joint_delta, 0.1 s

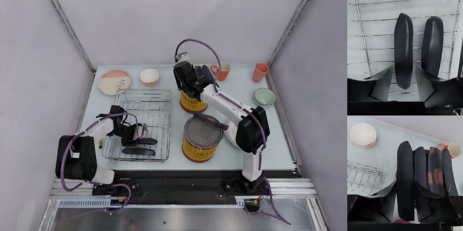R joints 39 112 101 -26 29 8, 460 -31 230, 86 7 -51, 19 -97 18, 38. L joints -4 83 42 -44 34 90, 227 222 48, 4 -57 -82, -99 7 -9, 51. Camera -176 11 953, 52 2 -86, 0 -100 -2

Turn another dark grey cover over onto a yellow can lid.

R501502501499505504515 L501501500500501500473
